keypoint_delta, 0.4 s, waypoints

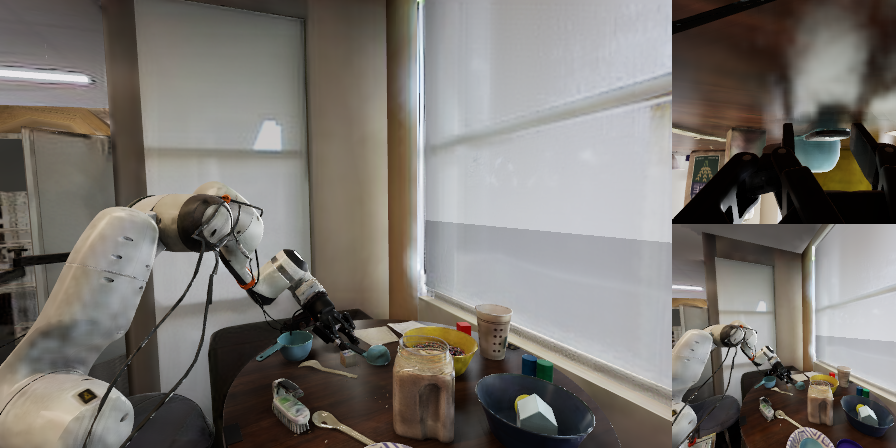R 31 396 869, 60 58 -55, 67 3 75, 46. Camera 410, 0 7 100, 100 2 0

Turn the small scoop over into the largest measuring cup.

R503502502533496531475492466
